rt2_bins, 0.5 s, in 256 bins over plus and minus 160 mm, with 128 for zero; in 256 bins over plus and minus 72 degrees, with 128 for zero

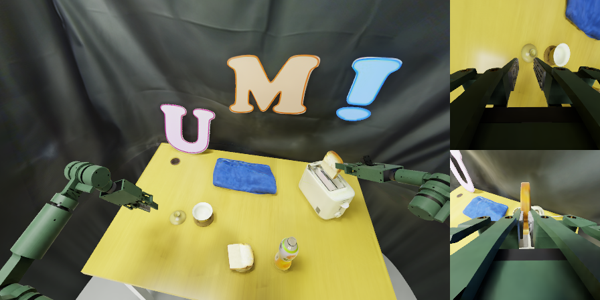R 715 -479 270, 74 26 -61, 28 -96 -7, 8. L 589 298 158, 23 -34 -91, 6 -93 36, 28. Base. Camera 113 2 923, 73 0 -68, 0 -100 0

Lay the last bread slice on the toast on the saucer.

0 64 211 136 162 140 119 227 128 128 128 128 128 128 171 128 128 128
